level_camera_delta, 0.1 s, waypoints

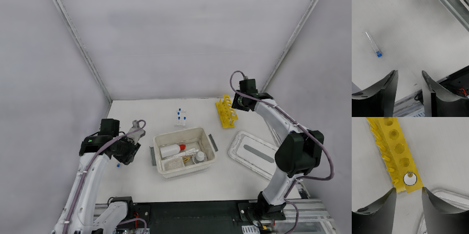R 351 613 574, 23 68 70, 95 0 -31, 33. L -220 622 280, 22 89 40, 82 5 -58, 31. Camera 802, -1 77 63, 100 2 0

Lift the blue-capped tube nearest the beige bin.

R500501499501499500501 L466529522502490496499
